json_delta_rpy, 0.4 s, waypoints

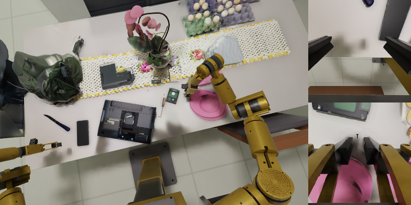R 507 -362 32, 0 0 -100, 94 -34 0, 21. L 350 484 133, 2 -2 -100, 2 -100 2, 91. Camera 300 -98 1052, 18 -4 -98, -22 -98 0

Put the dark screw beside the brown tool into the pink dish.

{"right": {"position": {"x": 0.3, "y": 2.5, "z": -9.4}, "grip": 0.22}, "left": {"position": {"x": 1.5, "y": 1.8, "z": 0.9}, "rotation": {"roll": 0.0, "pitch": -0.1, "yaw": 0.0}}}
